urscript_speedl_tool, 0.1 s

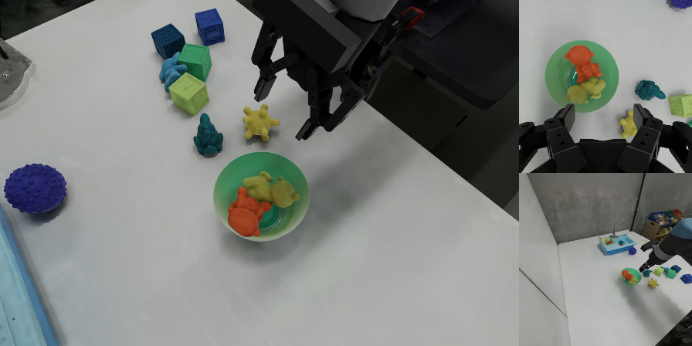R 35 324 254, -32 94 -11, -70 -15 70, 67. Camera 533, 1 89 45, 100 -1 0

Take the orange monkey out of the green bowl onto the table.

speedl(in_tool([0.064, -0.061, 0.135, 0.00, 0.16, -0.41]), a=5)
rq_move(60)
